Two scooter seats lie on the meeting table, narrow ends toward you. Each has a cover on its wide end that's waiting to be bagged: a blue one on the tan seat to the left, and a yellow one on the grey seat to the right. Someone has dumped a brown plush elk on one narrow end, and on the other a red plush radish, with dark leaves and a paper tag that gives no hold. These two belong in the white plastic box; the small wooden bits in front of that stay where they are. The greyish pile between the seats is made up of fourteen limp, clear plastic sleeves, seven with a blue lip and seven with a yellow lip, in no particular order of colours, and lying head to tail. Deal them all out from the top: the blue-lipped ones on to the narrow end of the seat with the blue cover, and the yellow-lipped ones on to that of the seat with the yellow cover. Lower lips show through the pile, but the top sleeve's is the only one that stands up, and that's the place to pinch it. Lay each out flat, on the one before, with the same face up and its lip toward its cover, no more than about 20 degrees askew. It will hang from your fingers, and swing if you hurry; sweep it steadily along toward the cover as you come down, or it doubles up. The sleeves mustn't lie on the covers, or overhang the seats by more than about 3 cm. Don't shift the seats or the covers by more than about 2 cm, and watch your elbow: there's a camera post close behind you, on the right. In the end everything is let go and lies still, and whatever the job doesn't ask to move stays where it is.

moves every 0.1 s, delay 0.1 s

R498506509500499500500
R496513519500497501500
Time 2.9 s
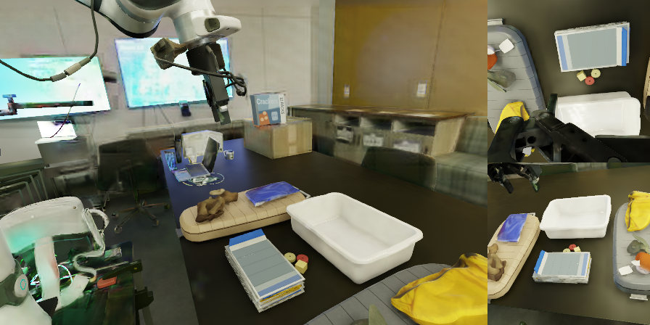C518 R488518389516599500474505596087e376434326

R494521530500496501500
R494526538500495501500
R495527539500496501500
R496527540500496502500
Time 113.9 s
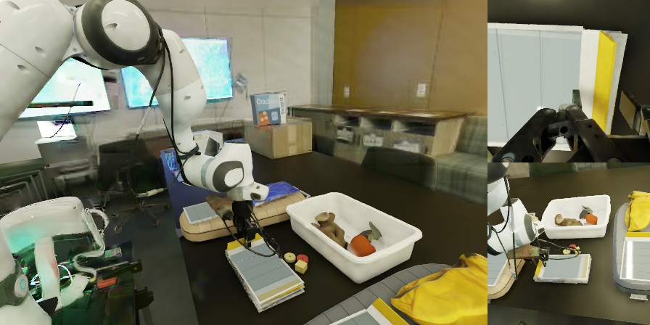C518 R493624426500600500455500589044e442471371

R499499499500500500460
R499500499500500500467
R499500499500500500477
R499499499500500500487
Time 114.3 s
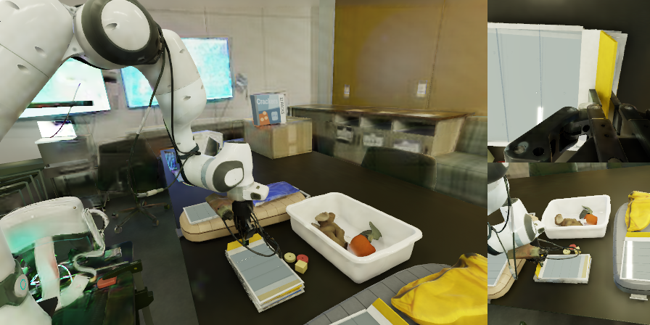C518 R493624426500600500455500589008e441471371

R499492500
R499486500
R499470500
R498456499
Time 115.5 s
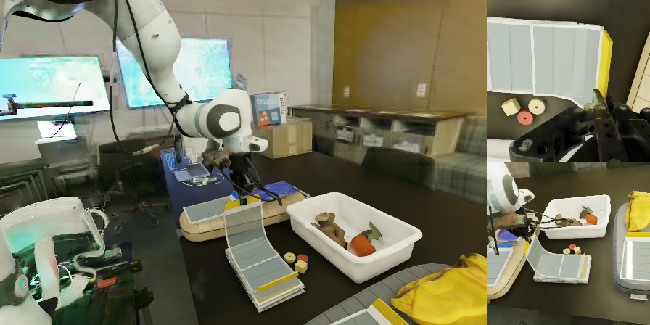C518 R494585427500600499455501589004e427450359

R496493495
R498502496
R499503497
R500502499
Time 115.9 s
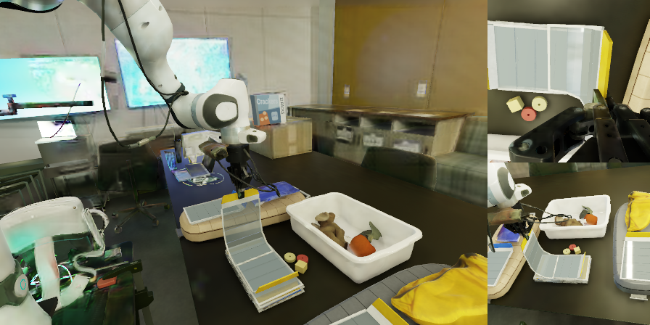C518 R493580426500600499454501589004e424447356

hold
R502500501
R502500502
R502500502
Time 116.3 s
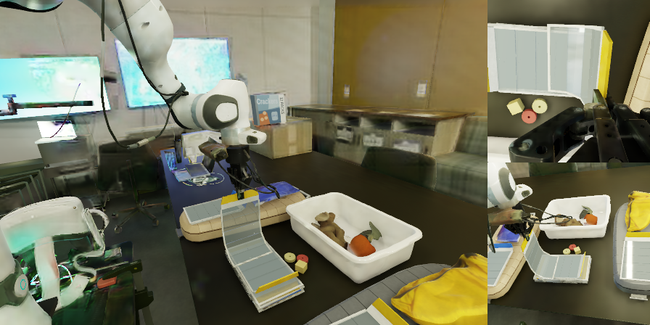C518 R492581425499600499455501589004e425447356

R502500502
R501500502
hold
hold
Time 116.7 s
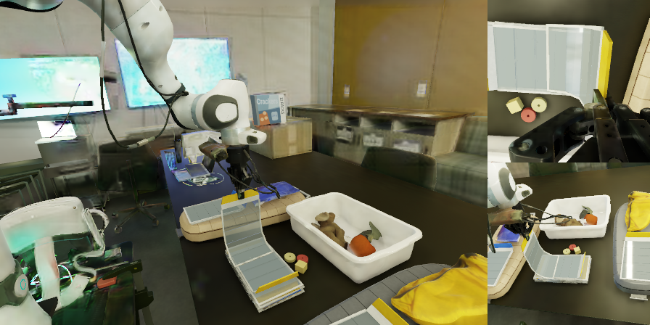C518 R493581426500600500455500589004e425447356

R501491496500504500496
R502483491499508501496
R502468483498514501496
R501456476497520501496
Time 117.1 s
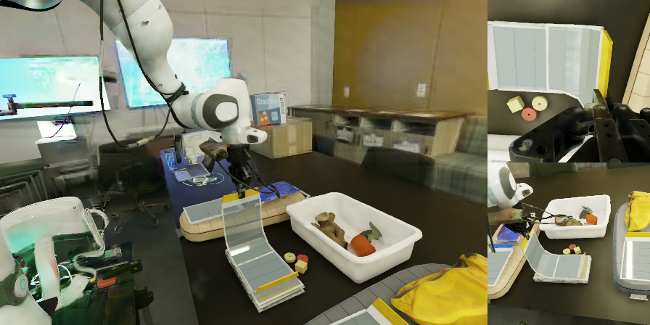C518 R494579425500600500457500590004e424446355

R498446468495524502496
R496441464495526503496
R495444459495527503496
R496450455495526503496
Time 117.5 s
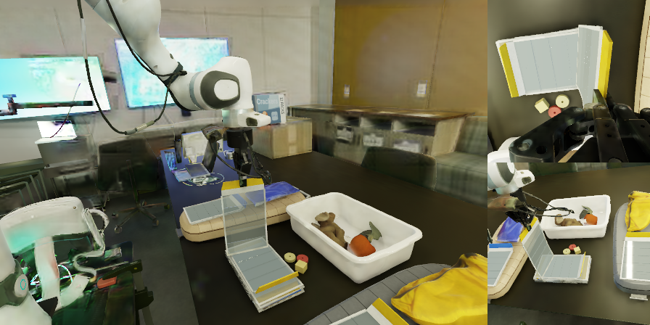C518 R495565418499600498476501597004e418442349

R496461452495525502496
R496470451495524503496
R496479451496523503496
R497484451496523503496
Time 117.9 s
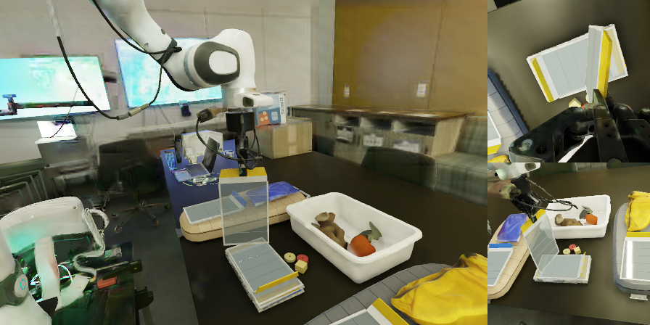C518 R496554405497600496499504600004e411437342

R497489451496522503496
R497491451496522503496
R497492451496522503496
R497492451496522502496
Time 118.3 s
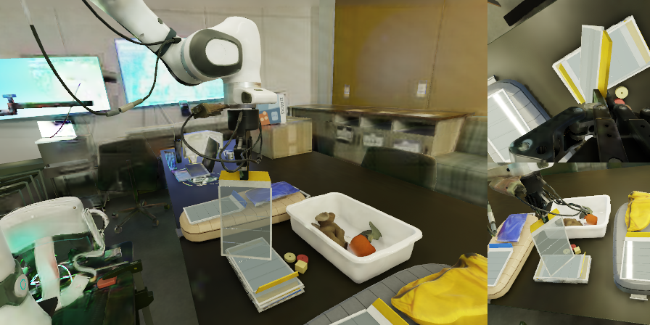C518 R498552391495600494518507598004e408436338

R497491451496522502496
R497491450496522502496
R497491449496522502496
R498491449495522502496
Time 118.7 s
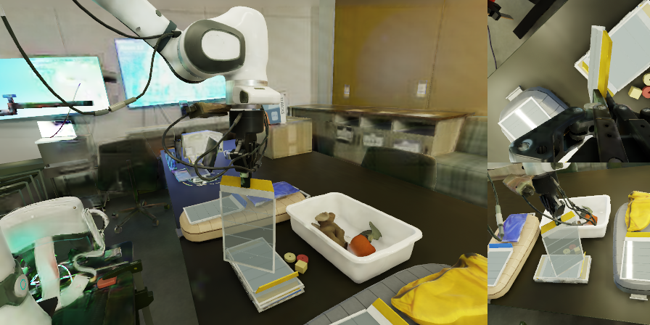C518 R499551377492600494537509592004e405435334

R498491449495522503496
R499491450495521503496
R500492450494521502496
R500492449494521502496
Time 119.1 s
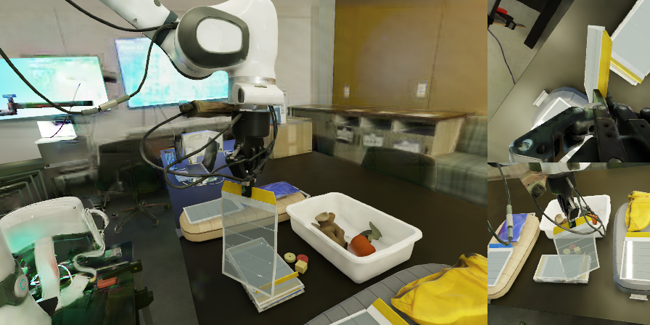C518 R499550363489599494555511583004e403434331

R500492448494521502496
R499491448494521502496
R499491447493521503496
R499491448493521503496
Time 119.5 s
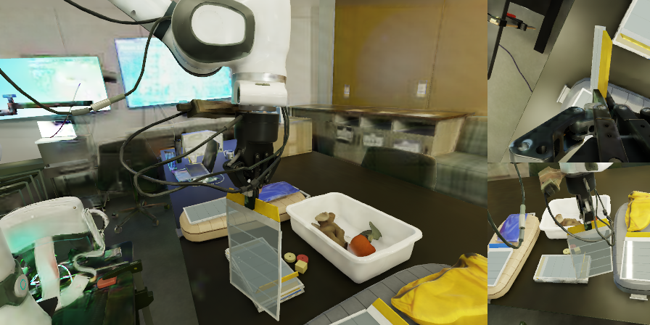C518 R501550349487599495570513571004e402434328

R501491448493521503496
R503492449494521503496
R507494450494521503496
R510496450493521503496
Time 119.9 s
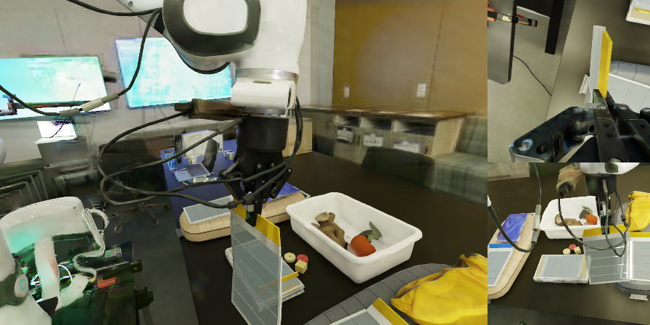C518 R501550335485599495582515555004e402434326

R518503455493520503496
R524509458493518503496
R532518468494513503496
R538524475496509501496
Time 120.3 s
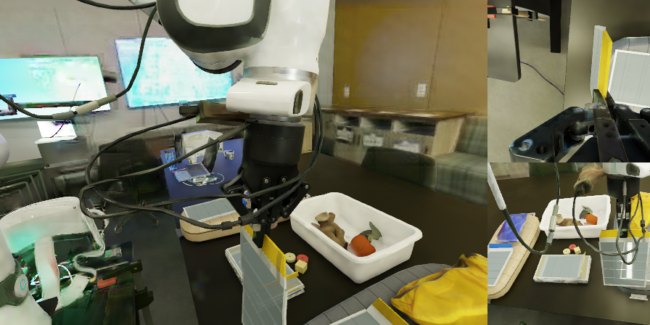C518 R504551322483599496590517540004e406434325

R544529486497505500496
R546532495498504499496
R546533503499503499496
R546533507499502499496
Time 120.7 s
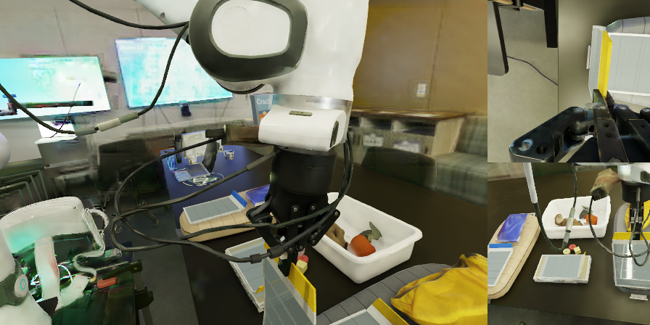C518 R513559318485599495592516536004e416438327

R545533510500502499496
R544533512500501498496
R544534512
R544533512500500498496
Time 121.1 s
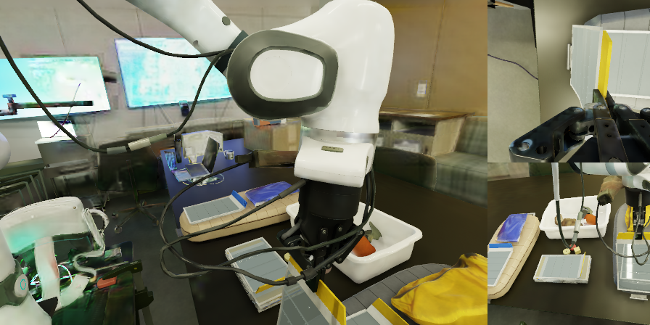C518 R523569321487599496593513535004e428443330

R545533513500500498496
R545534513501500498496
R545535513501500498496
R545536512
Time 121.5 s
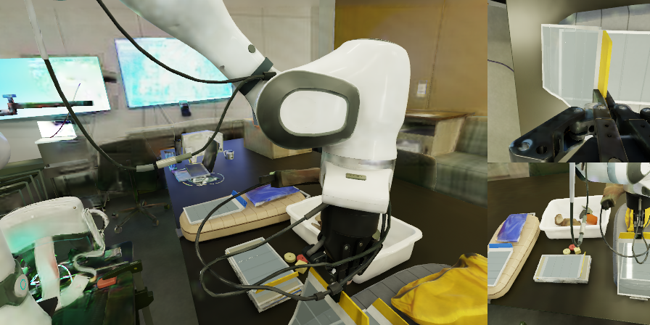C518 R532578325490599497593510535004e437449332

R545536512501500498496
R545537512501500498496
R545538512501500497496
R545538513
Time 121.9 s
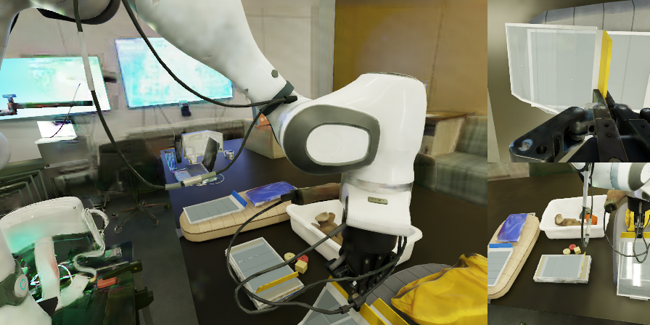C518 R542587328493600498593507535004e446457334

R545538513501500497496
R546538513
R544537513501500497496
R541534512
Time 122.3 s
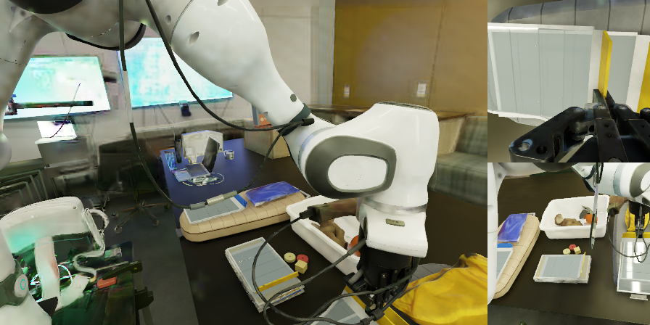C518 R552597332496600499594504535004e454466335

R536530511
R528522508
R524518507501501499496
R520516507
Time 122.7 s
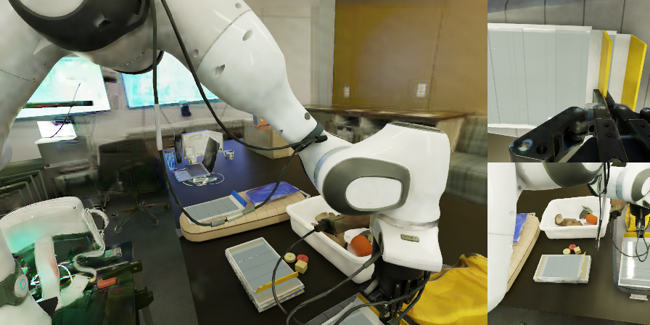C518 R559604334498600499593502536004e459475336

R518515507
R517515507
R515515506500501500496
R514515506
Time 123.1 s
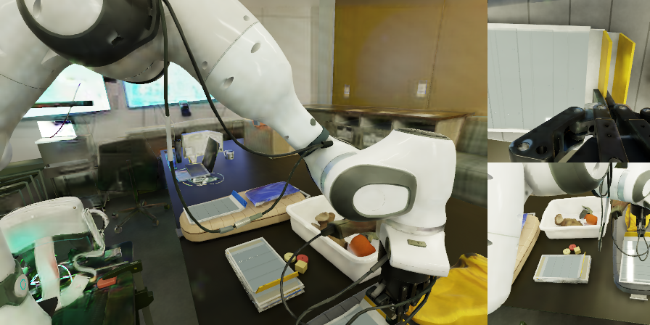C518 R563606335499600500593501536004e461478336

R513515506
R513514506500501500496
R511512506
R509510505
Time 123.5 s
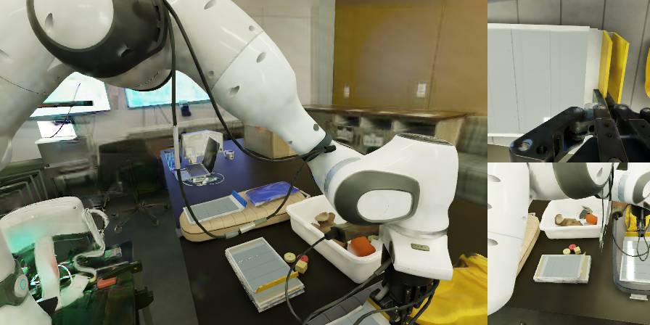C518 R565608335500600500593500536004e463481336

R507508505
R506508504
R506507504
R505507503
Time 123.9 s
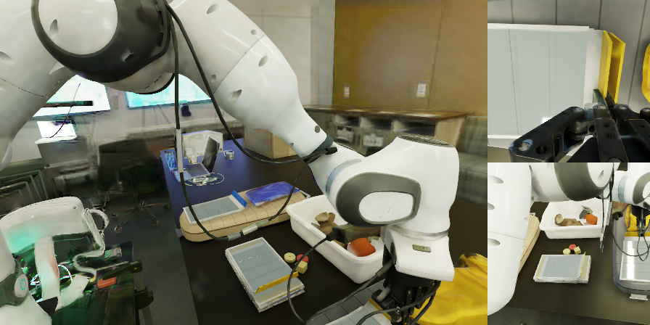C518 R566609336500600500593500536004e463482336

R503505503
R500503502
hold
R498498500
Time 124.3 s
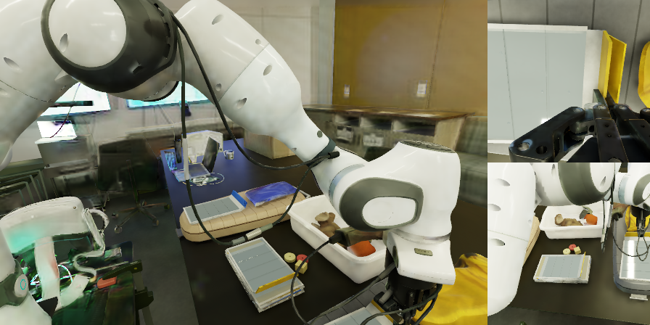C518 R568611336500600500594500535004e464485336

R497498500
R497498500
R498499500
R498499500
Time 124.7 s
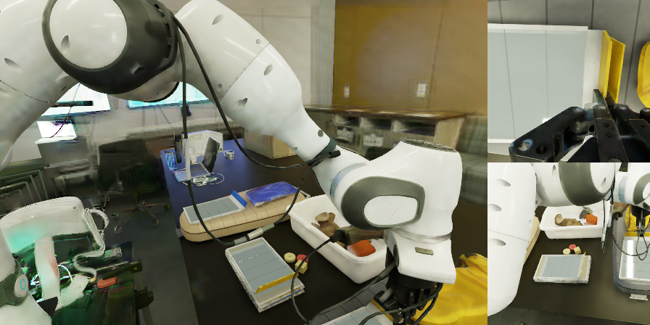C518 R568611337500600500594500535004e464485336

R498499500
R498499500
R498499500
R498499500
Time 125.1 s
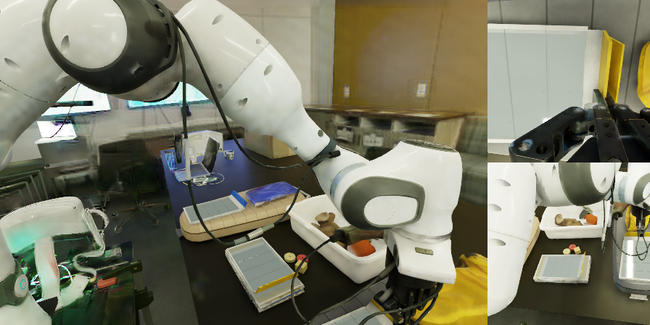C518 R568611337500600500594500535004e464485336

R498499500500500500520
R498498500500500500520
R498486500500500500519
R498475499500500500509
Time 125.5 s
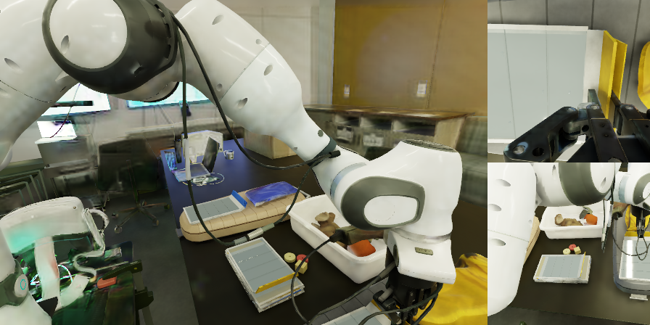C518 R568611337500600500594500535018e464485336

R493464503500492500522
R488458506500484500522
R476468513500476500521
R465479519499472500512
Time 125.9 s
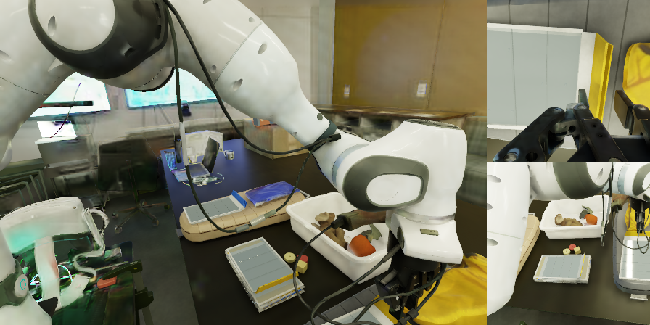C518 R568601338500600501591499541038e462480336

R457493522498470500500
R456502523498469499500
R457506523498468498500
R458507523498468497500
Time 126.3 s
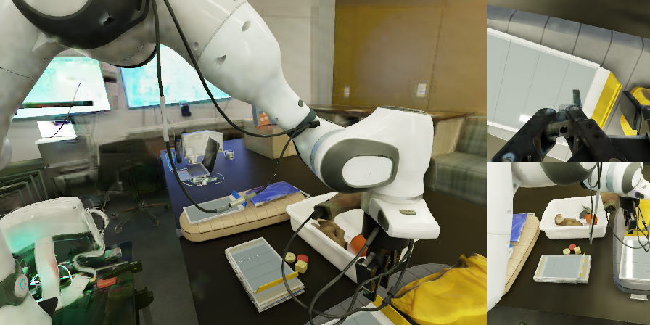C518 R558599347497600502577501563046e457472337

R460507522498468497500
R461505522499468497500
R461505522499468496500
R462504522499468496500
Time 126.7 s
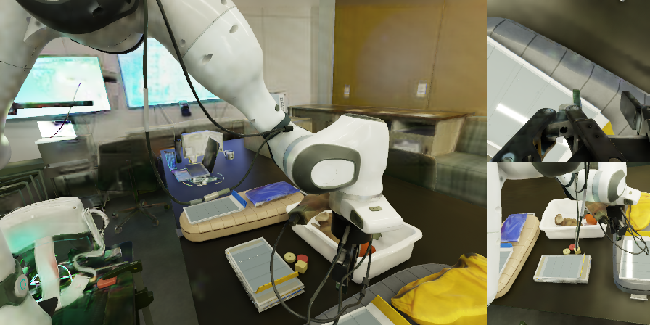C518 R547602356496600501556501583046e454467339

R462504521499468496500
R462504522499468496500
R463504522499468496500
R464504522500468496500
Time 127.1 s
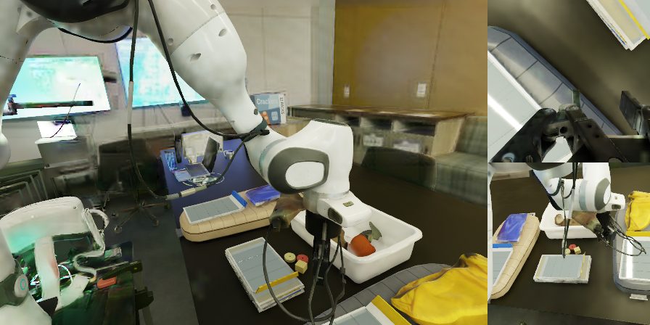C518 R536604365496600501530501595046e451463340

R464506523500468496500
R465507522500468496500
R467512521500468496500
R469516521500468496500
